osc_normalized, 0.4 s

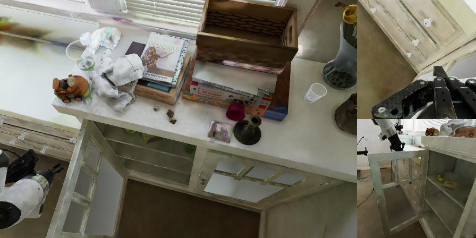R 549 297 253, 52 19 -83, 59 -78 20, 1. Camera 332 -178 1112, 46 1 -89, 3 -100 0

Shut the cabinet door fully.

[-0.059, -0.326, -0.006, 0.009, 0.032, -0.250, 1.00]
